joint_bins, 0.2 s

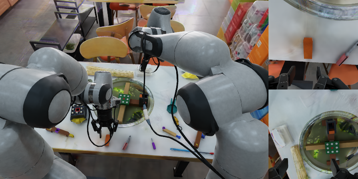R joints 46 16 -26 -103 16 128 115, 618 -1 268, 14 16 -98, -97 22 -10, 89. L joints -21 1 7 -152 -10 123 -9, 263 181 73, -50 -2 -87, 4 -100 0, 50. Camera -120 -2 952, 63 5 -78, 8 -100 0

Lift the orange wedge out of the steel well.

128 128 128 128 128 128 128 255 128 133 127 126 126 134 130 143
